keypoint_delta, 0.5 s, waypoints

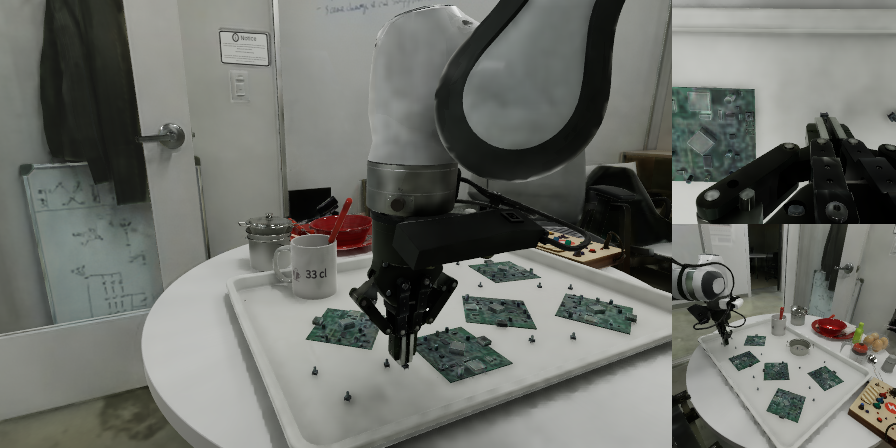R 71 252 397, -1 100 2, -92 0 -39, 1. Camera 305, 0 25 97, 100 2 0

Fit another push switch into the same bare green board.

R540496536499501493507501497
